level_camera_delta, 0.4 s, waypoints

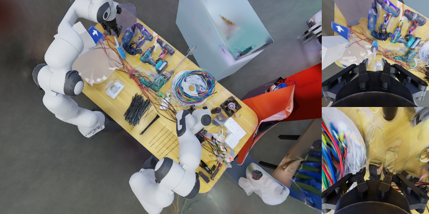R 249 1339 159, -7 96 26, 25 27 -93, 58. L -305 1062 646, -6 99 -16, 94 0 -33, 44. Camera 1406, 1 99 15, 100 -1 0

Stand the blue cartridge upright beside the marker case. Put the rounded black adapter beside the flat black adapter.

R498528506500500500499 L496536499500500500499
